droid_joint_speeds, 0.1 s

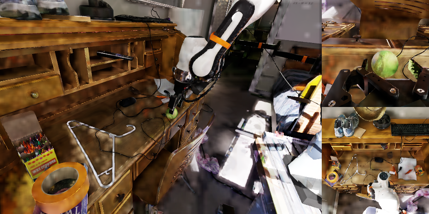R joints -46 27 19 -133 -19 164 0, 499 -219 55, 12 -3 -99, 21 98 0, 81. Camera 369 458 445, 25 -84 -48, -94 -32 7

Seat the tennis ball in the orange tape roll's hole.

[0.03, 0.05, -0.03, 0.03, -0.02, 0.03, 0.01, 0.04]
